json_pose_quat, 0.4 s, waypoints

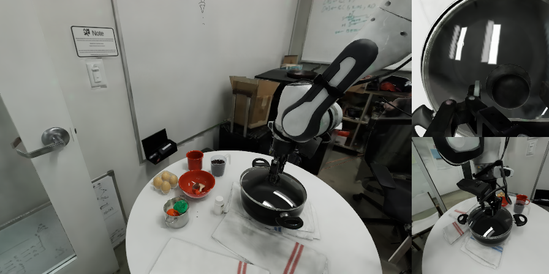R 593 -116 161, 0 4 -100, 1 100 4, 72. Camera 449 519 631, 53 -71 -46, -80 -60 1
{"arm": {"position": [0.593, -0.116, 0.161], "rotation": [0.001, -0.004, -1.000, -0.018], "gripper": 0.072}}

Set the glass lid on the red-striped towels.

{"arm": {"position": [0.598, -0.117, 0.152], "rotation": [-0.012, -0.004, -1.000, -0.019]}}
